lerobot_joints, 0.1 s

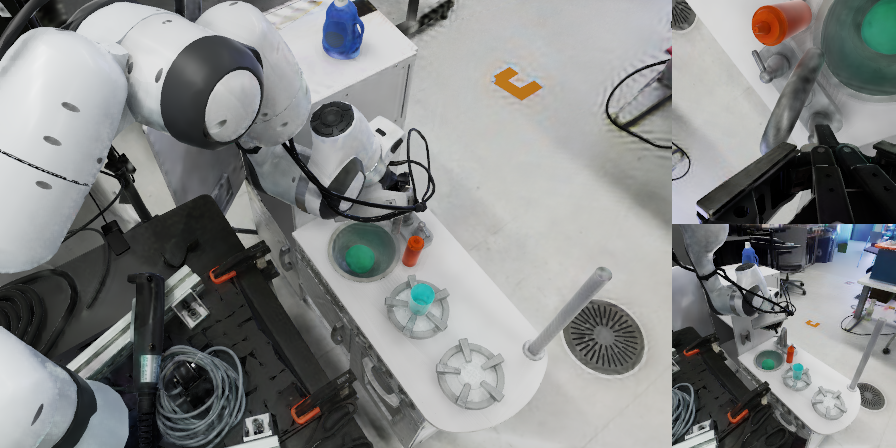R joints 28 63 -11 -103 -3 186 -31, 645 192 153, 37 1 -93, -79 53 -32, 0. Camera 225 -308 1113, 27 45 -86, 86 -51 0
{"j1.pos": 27.7, "j2.pos": 63.2, "j3.pos": -10.6, "j4.pos": -103.2, "j5.pos": -2.5, "j6.pos": 186.4, "j7.pos": -31.0, "grip.pos": 0}

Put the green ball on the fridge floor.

{"j1.pos": 24.6, "j2.pos": 65.8, "j3.pos": -11.1, "j4.pos": -100.8, "j5.pos": -1.7, "j6.pos": 184.9, "j7.pos": -30.1, "grip.pos": 0}
